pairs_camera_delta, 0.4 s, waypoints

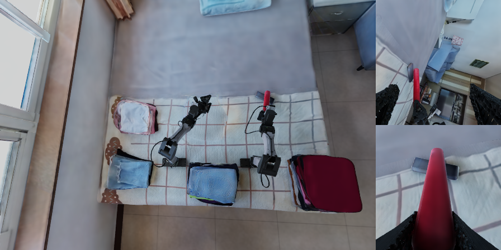R 574 -96 1300, 32 -54 78, 94 27 -19, 41. L 159 -180 1278, 69 -67 28, -12 -49 -86, 93. Camera 1459, -14 -21 -97

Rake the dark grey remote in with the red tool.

R: position x=-1 y=+11 z=+10 rotation rx=-3.1 ry=-0.9 rz=+0.5 grip=-41 | L: position x=+0 y=+0 z=+0 grip=+1
